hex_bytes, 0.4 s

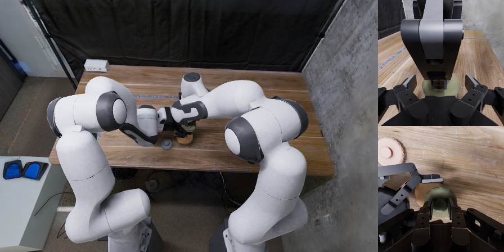R 28 994 662, 0 100 0, 98 0 18, 26. L 27 1015 660, 91 37 18, 20 0 -98, 85. Camera 1114, 2 84 54, 100 -2 0

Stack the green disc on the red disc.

800800800800800800FFA7FB8007FA800800800010
